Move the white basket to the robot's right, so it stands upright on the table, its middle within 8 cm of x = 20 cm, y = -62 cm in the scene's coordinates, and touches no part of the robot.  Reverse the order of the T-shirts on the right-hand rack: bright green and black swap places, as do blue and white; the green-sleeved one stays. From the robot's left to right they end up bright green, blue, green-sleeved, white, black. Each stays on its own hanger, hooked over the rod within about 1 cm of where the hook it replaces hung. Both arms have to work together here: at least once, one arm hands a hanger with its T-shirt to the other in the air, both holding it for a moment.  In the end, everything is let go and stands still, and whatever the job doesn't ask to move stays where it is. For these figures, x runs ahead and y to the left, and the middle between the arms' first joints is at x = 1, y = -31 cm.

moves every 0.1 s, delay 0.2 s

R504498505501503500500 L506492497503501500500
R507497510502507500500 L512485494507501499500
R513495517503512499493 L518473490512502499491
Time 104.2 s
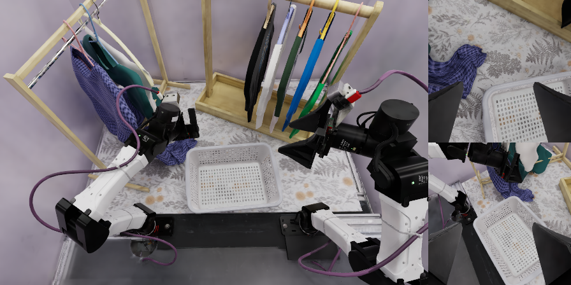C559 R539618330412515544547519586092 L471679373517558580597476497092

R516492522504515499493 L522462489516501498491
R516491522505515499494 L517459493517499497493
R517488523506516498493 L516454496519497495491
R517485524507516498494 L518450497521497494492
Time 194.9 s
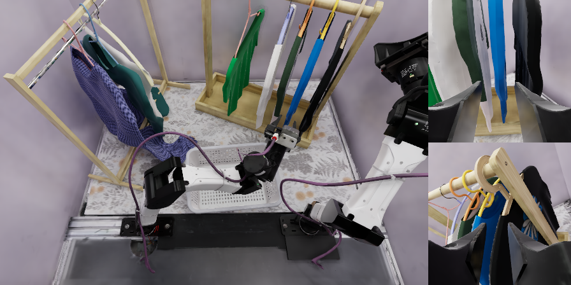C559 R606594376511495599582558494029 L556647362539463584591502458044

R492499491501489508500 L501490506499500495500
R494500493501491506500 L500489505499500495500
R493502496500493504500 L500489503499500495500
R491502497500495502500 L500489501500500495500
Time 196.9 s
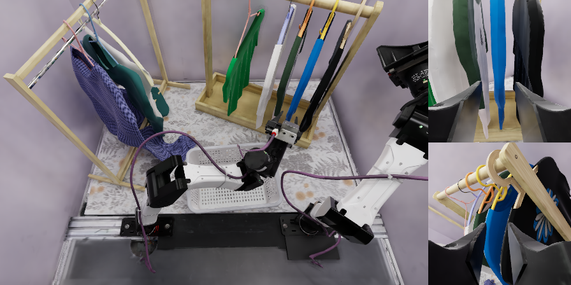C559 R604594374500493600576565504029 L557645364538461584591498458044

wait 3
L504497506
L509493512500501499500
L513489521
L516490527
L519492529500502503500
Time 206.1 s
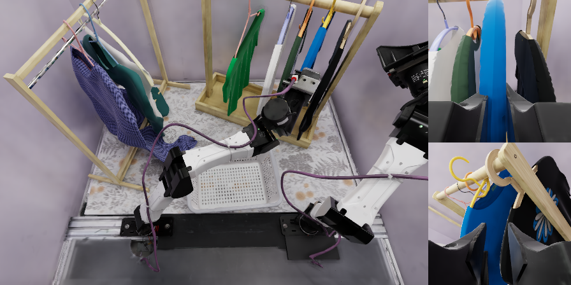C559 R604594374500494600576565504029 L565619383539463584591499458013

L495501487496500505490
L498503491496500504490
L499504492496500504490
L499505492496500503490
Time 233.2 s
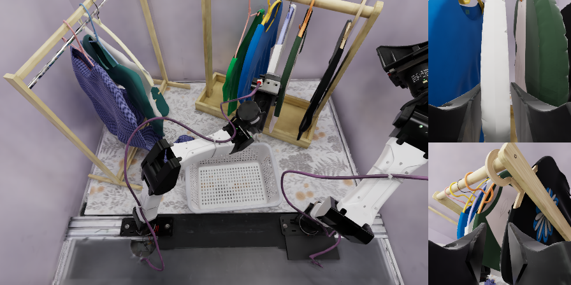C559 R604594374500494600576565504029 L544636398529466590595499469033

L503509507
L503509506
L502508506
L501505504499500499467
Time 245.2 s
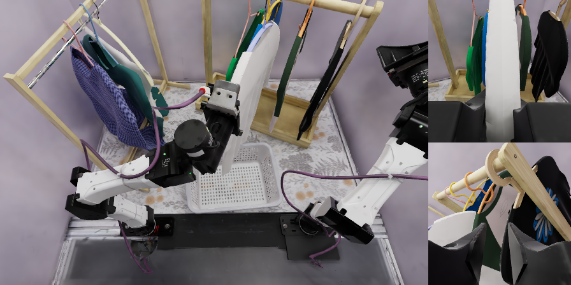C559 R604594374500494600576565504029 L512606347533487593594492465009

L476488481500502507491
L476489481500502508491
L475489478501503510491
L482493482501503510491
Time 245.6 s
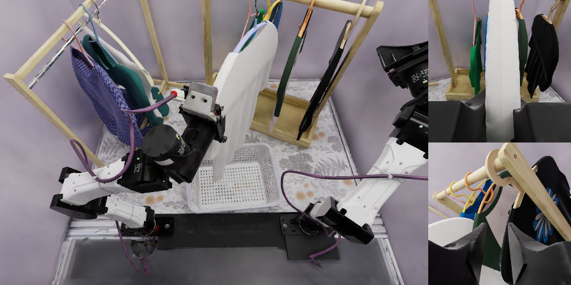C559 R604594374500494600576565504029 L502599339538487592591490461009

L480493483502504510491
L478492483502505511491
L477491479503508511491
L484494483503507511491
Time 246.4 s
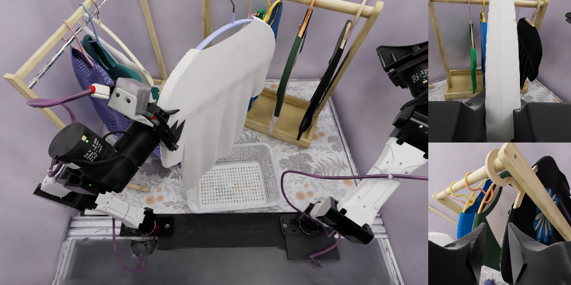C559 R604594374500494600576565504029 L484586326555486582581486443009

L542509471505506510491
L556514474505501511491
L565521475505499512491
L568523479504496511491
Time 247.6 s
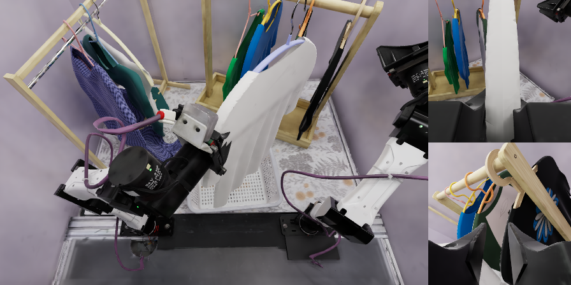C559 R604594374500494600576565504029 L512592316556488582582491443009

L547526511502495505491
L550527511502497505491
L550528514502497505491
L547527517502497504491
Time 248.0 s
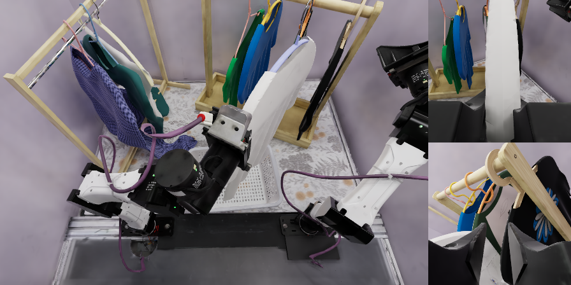C559 R604594374500494600576565504029 L521597321549488587587492451009

L549530521503496505491
L550532522503497505491
L541526516502499504491
L541527519503499505491
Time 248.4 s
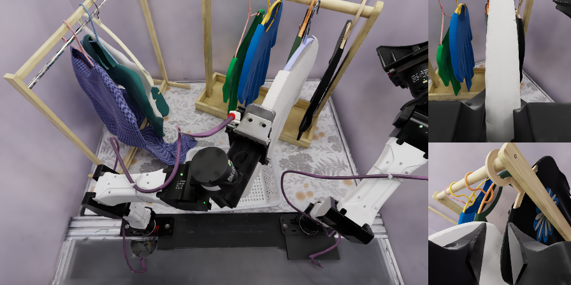C559 R604594374500494600576565504029 L528601327543488589589492456009

L541528521503499505491
L535524518502500504491
L539528523503500505491
L541531525503500506491
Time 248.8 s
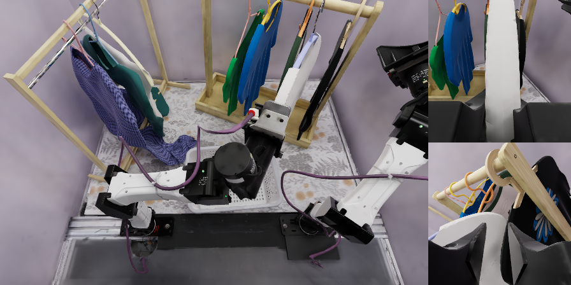C559 R604594374500494600576565504029 L535605334539486591591491459009

L536526519503501505491
L538530524503500505491
L539531527503501505491
L541531533504501504491
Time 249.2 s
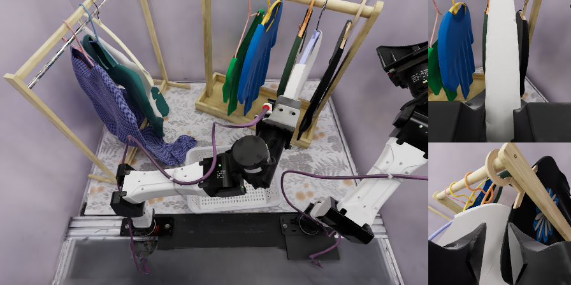C559 R604594374500494600576565504029 L541609341537485592592492462009

L542533539505500505491
L541532540506501504491
L540529539507502503491
L535522538508502502491
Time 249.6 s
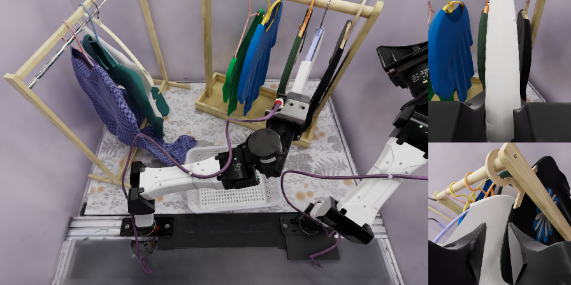C559 R604594374500494600576565504029 L549616352534483592593493464009

L531518534508502501491
L525513526506502501491
L522509521506503501491
L519505518506503500491
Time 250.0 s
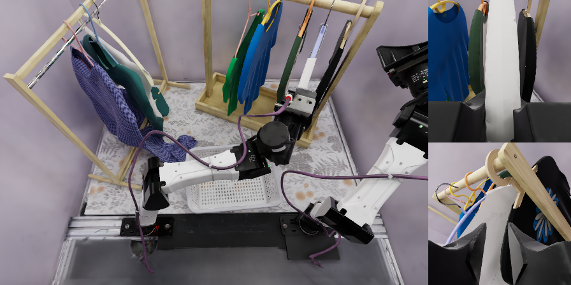C559 R604594374500494600576565504029 L555621362534479592593494464009

L517501517506503499491
L515501516506502500491
L513503515505501500491
L512503513504501501491
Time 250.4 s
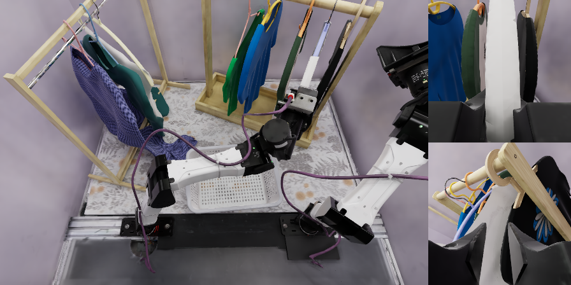C559 R604594374500494600576565504029 L558623366534475591593494463009

L512504513504501500491
L512504514504501501491
L512505515504500501491
L512505513504500501491
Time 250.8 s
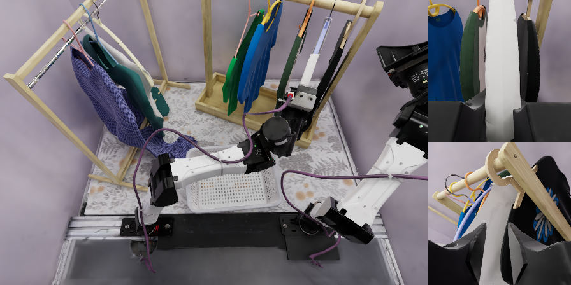C559 R604594374500494600576565504029 L559623369534473590593493463009

L511504510503501501491
L510503507503501502491
L509502505503501502491
L509502505502501502491
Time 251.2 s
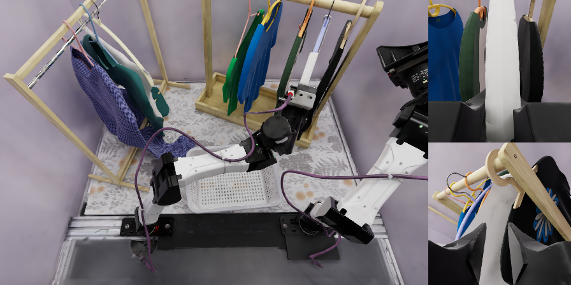C559 R604594374500494600576565504029 L560624371533472590593493464009

L509502505502501502491
L509504505502501502491
L506505504
L503504502
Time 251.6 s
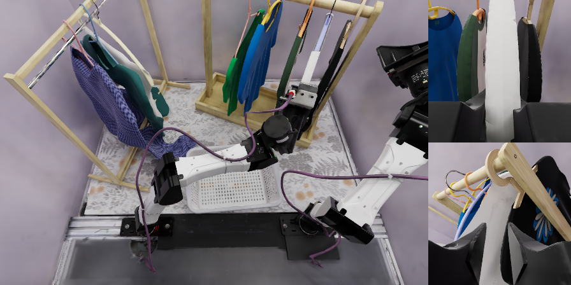C559 R604594374500494600576565504029 L561624372534470589593493463009

hold
L499498499
L499497499
L499498499
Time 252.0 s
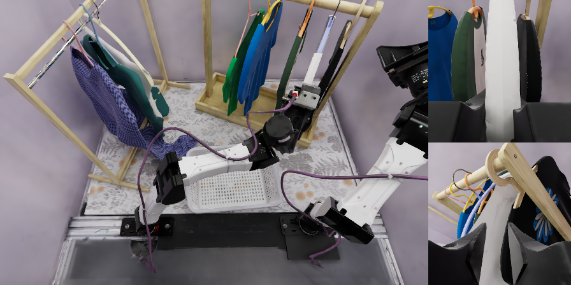C559 R604594374500494600576565504029 L563625373535471589593496462009

L499498499
L499498499
L499498499
L499498499
L499498500
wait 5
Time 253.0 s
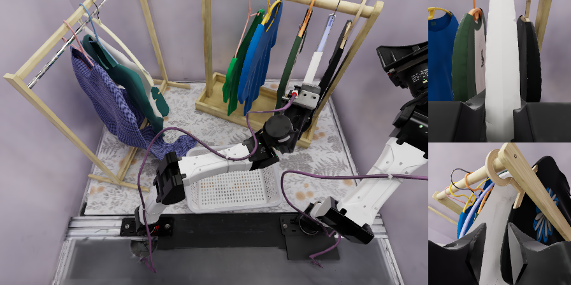C559 R604594374500494600576565504029 L562625373534470589593495462009

L503502505501500500491
L506504509503501499491
L509507514505501498491
L511511519506501499491
L512514520505501499491
L512513518505501499491
L510508514505501499491
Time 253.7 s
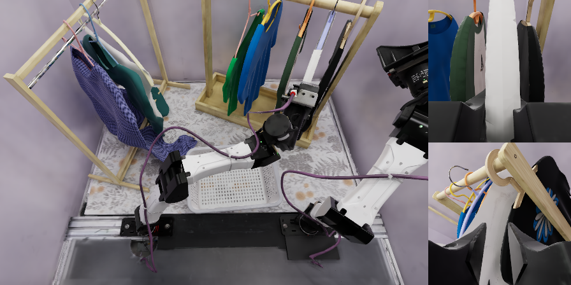C559 R604594374500494600576565504029 L564626377533466588593494463009

L509504511505502498491
L508502511504502498491
L507503511504501499491
L507506511503501499491
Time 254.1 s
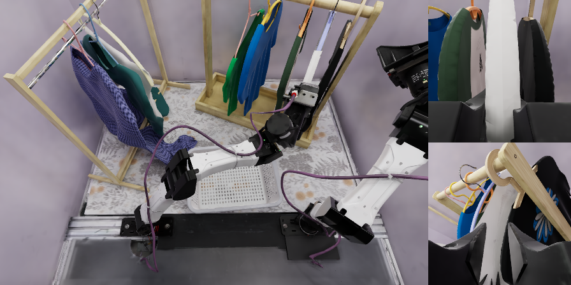C559 R604594374500494600576565504029 L566629381533463587592493462009

L507509510
L507511509
L507511509
L507511508
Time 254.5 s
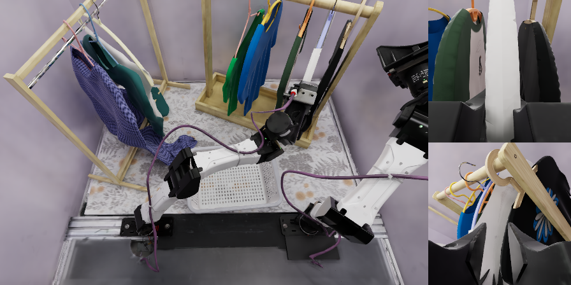C559 R604594374500494600576565504029 L567630384532461587593493463009

L506511508
L506512508
L506513508
L506514507
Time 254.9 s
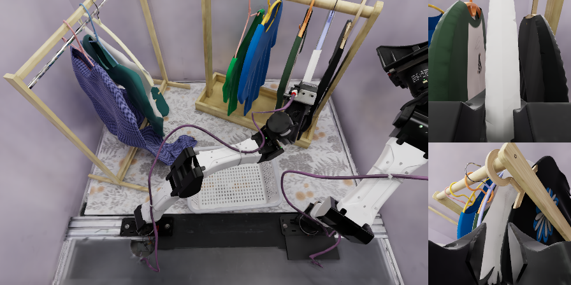C559 R604594374500494600576565504029 L568632386532461587593494463009

L506514507
L506515506
L506513505
L505515504
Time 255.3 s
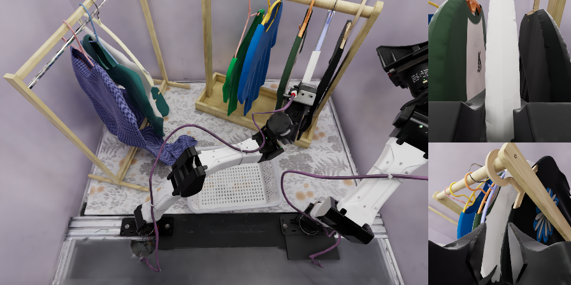C559 R604594374500494600576565504029 L569634388532461586593493463009

L505516504
L505519505
L506520504
L506522504499501503491
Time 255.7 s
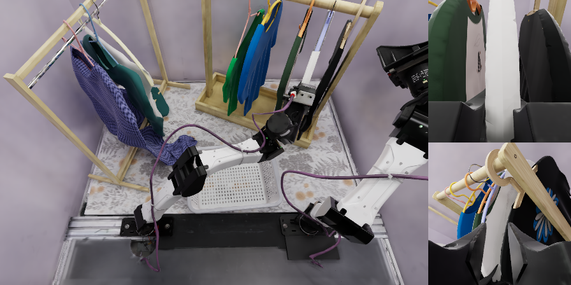C559 R604594374500494600576565504029 L569634388531459586593492463009

L507523504499502504491
L507522504498502504491
L507522504498502504491
L507521504499501504491
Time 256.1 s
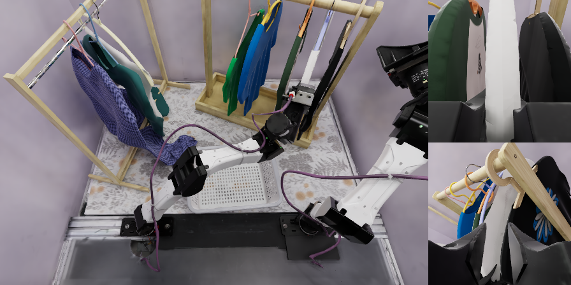C559 R604594374500494600576565504029 L568634388531459586592491463009

L506519504499501503491
L505514502
L502507501
L501503499
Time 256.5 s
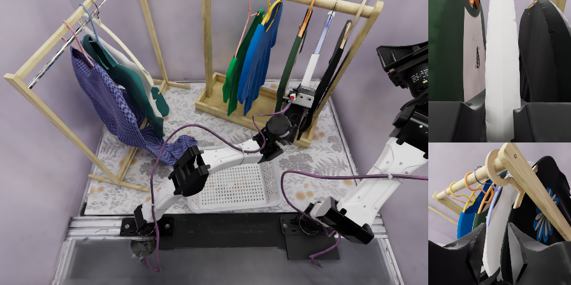C559 R604594374500494600576565504029 L570639389533460586592494462009

L501503499
L501502499
L501502499
L501502499
L501502499
L501502499
L501502499
L501502499
L501502499
L501502499
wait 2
L499502501
L499502501
L499502501
hold
L500502501499500501528
L500502501499500501528
L500502500499500501525
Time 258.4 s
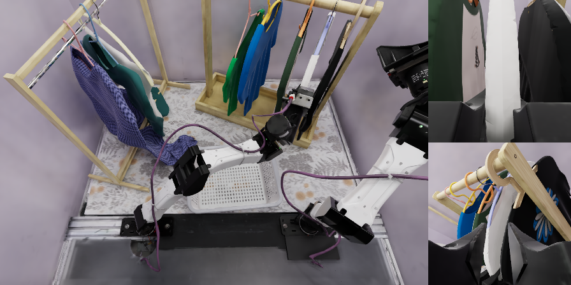C559 R604594374500494600576565504029 L570639389533460585592493462009

hold
hold
L499501502
hold
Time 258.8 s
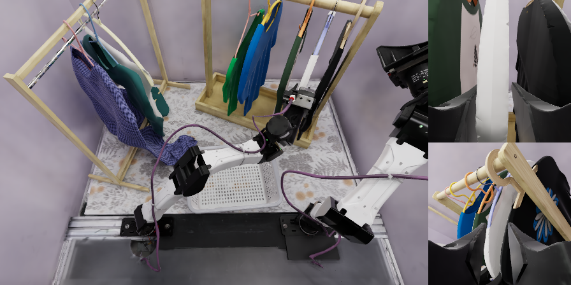C559 R604594374500494600576565504029 L570639389533460586592493461036

L494505493500499501500
L489509485500497501500
L483511473
L475497463502497497500
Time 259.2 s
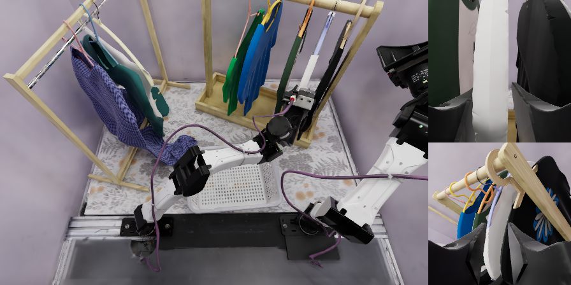C559 R604594374500494600576565504029 L570646389534464587593497462036

L473479461504498493500
L470469460506498490500
L469471462506498489500
L469481467505497492500
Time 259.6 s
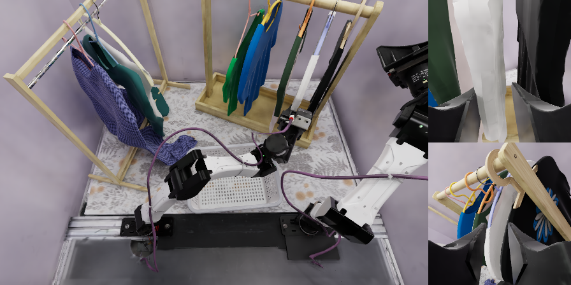C559 R604594374500494600576565504029 L568655377536468587592500462036

L470488465504499492506
L472488462504502491506
L474485467504503490500
L465474485504502490500
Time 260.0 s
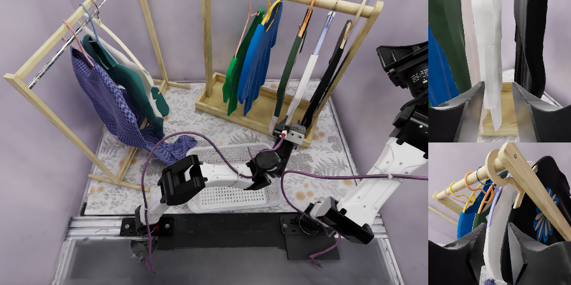C559 R604594374500494600576565504029 L562658366537466587592500461041

L457467503504501491500
L453467514504501493500
L452465521504502493500
L456468522504504494500
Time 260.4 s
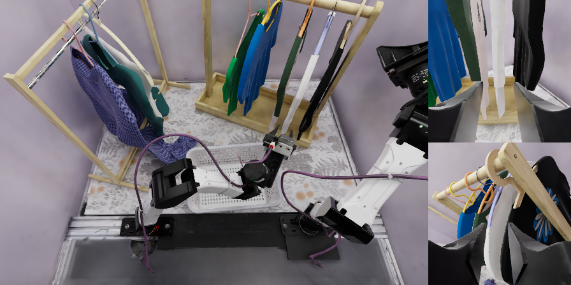C559 R604594374500494600576565504029 L552657363537465586591498460041

L460475521504505496500
L463479520503506498500
L464482520503506500500
L465483520503506501500
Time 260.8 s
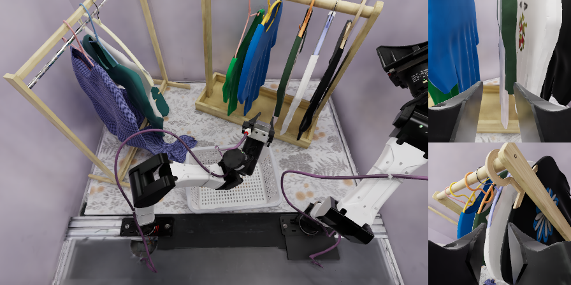C559 R604594374500494600576565504029 L539651370535462586592495460041

L466485519502505501500
L471487516502505501500
L477490512501504501500
L482492509501504501500
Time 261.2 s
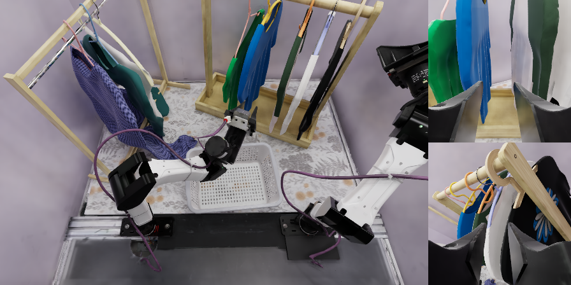C559 R604594374500494600576565504029 L526647378536462585591495460041

L487494506501504501500
L489494505501503501500
L490494504
L490493504502501500500
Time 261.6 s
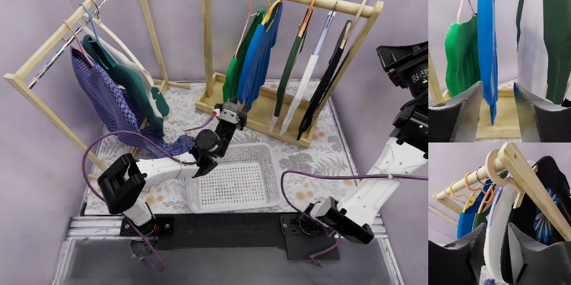C559 R604594374500494600576565504029 L520646382537463585591496459041

L489492504
L489492504
L489491503502500500500
L489491503
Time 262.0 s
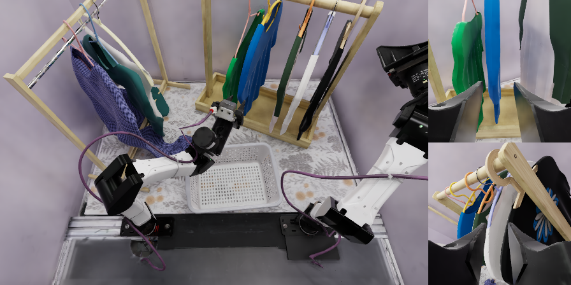C559 R604594374500494600576565504029 L518647384537464585591497459041

L491491501
L493492500
L496493500
L497492499
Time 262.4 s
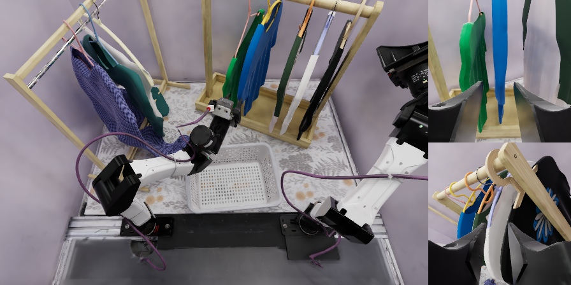C559 R604594374500494600576565504029 L515646385537464586592498460041

L497492499
L497492499
L497494499
L498496499
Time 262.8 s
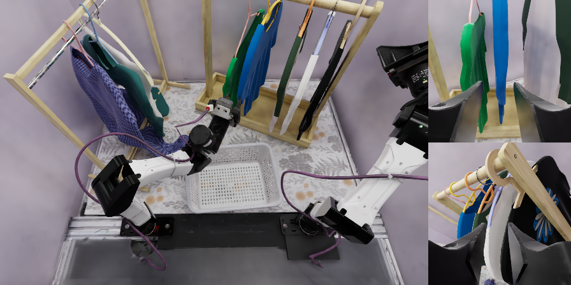C559 R604594374500494600576565504029 L515645385537463585591498459041

L500499500
hold
hold
L505497507
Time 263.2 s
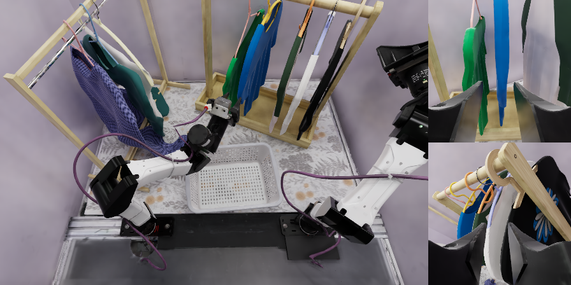C559 R604594374500494600576565504029 L515644384538462585591498458041

L509494513
L515490522501499499500
L521487529
L524488532
L524490532
L523488533
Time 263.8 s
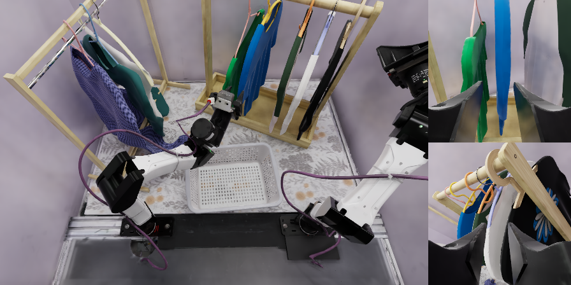C559 R604594374500494600576565504029 L518641391536460584591497460041

L521489532
L517493526
L515497523499500502496
L514498520
